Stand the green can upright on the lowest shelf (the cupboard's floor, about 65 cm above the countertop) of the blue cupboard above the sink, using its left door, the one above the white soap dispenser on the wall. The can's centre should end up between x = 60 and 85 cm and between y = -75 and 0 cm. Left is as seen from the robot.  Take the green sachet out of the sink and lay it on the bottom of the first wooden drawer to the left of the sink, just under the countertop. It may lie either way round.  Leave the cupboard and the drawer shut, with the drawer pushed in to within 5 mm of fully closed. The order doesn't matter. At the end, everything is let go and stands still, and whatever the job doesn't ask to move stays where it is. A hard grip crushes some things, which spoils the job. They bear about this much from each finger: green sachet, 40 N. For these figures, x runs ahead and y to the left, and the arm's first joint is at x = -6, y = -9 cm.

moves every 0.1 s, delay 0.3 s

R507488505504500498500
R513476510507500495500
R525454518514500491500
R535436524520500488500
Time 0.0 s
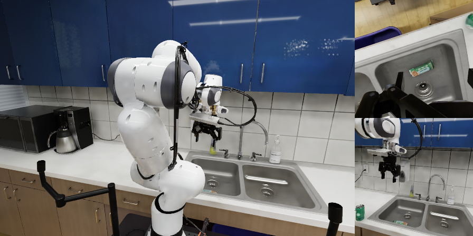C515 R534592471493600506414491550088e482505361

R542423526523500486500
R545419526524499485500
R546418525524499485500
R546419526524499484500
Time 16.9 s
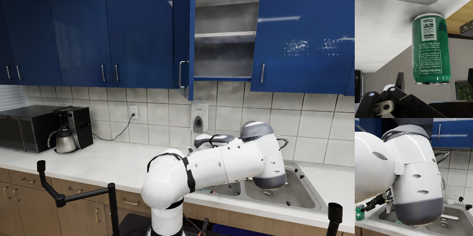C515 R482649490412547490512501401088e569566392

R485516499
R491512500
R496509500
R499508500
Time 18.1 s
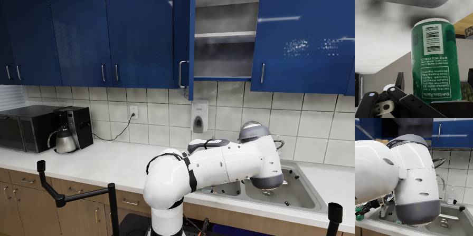C515 R474655489412547490512500401088e570569396

hold
hold
hold
hold
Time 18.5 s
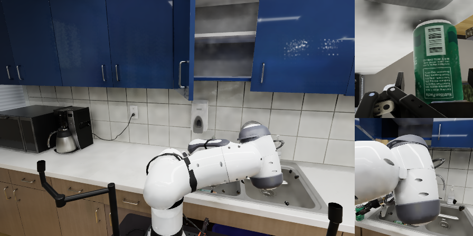C515 R474655490412547490511500401088e570570396

R500500499500499500460
R500500499500499500460
R500500499500499500460
R500500499500499500460
R500500499500499500460
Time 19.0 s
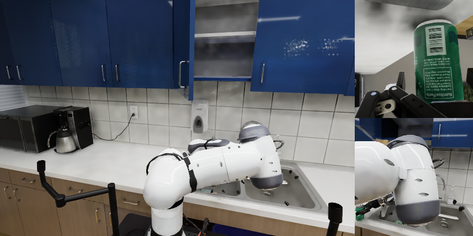C515 R474655490412547490511500401080e570570396

R501500499500499500460
R501500499500499500460
R501500499500499500460
hold
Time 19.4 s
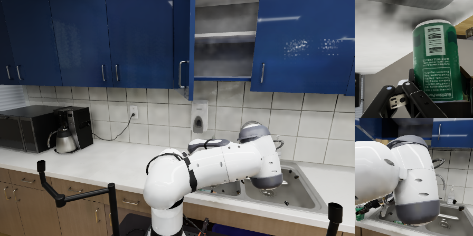C515 R474655490412547490511500401059e570570397

hold
hold
hold
R500484499
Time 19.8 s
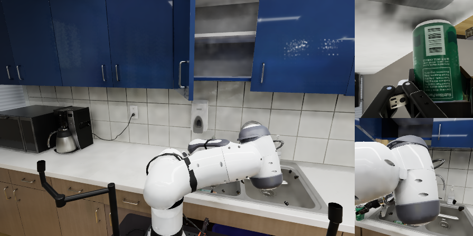C515 R474655490412547489512500401059e570570397

R500469499
R505443507500502500490
R511421513499504500490
R520410522499506500490
R527410528498507500490
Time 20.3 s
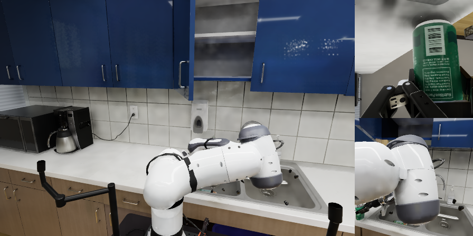C515 R474652490413547488514501401059e570569396

R530414534497508500490
R530416538497509500490
R529416538497509500490
R528415537497510501490
